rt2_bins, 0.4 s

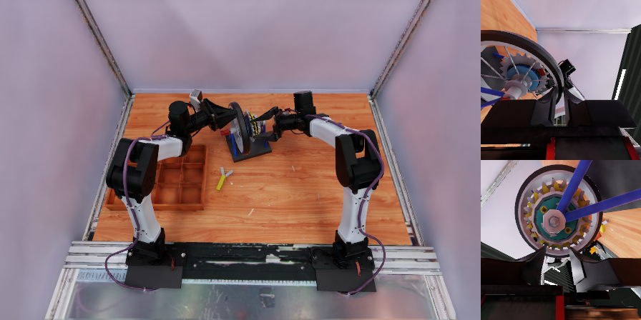R 411 -21 165, 13 93 -33, -60 -19 -78, 54. L 434 58 221, 55 -83 0, 0 0 100, 17. Camera -181 8 936, 51 3 -86, 2 -100 -2

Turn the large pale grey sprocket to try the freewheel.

0 123 127 120 145 79 126 217 128 128 128 128 128 128 255
